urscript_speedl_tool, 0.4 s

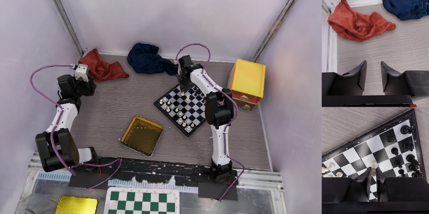R 141 932 643, -11 92 36, 96 0 29, 12. L -348 826 598, 20 41 89, 97 0 -23, 32. Camera 991, 1 87 49, 100 -1 0

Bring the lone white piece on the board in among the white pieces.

speedl(in_tool([0.012, -0.003, -0.047, 0.00, -0.01, -0.01]), a=5) # right
rq_move(255) # right
speedl(in_tool([0.000, 0.000, 0.000, 0.00, 0.00, 0.00]), a=5) # left
rq_move(161) # left
